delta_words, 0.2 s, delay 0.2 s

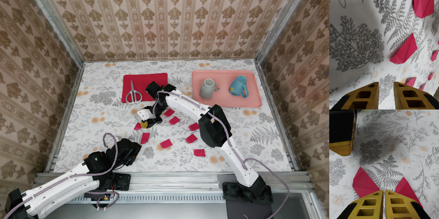R -121 786 359, -62 66 -43, -63 -9 77, 0. L -146 816 253, 39 77 51, 45 -64 62, 14. Camera 851, -2 87 50, 100 2 0

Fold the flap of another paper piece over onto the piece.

R right 8 down 34 near 17 tipnear 5 ccw 1 tipright 4 L right 2 down 6 away 16 tipaway 1 ccw 3 tipright 1 open 1
